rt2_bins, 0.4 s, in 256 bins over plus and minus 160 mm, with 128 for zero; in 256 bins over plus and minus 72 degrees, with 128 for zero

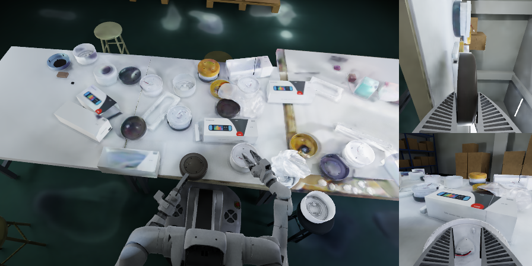R 571 -225 126, 82 46 -34, 49 -87 0, 49. L 407 124 70, 91 -41 0, 0 0 100, 36. Camera -112 25 1411, 53 3 -85, 10 -99 2

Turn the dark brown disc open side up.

0 128 128 128 128 128 128 150 128 128 164 128 128 128 198
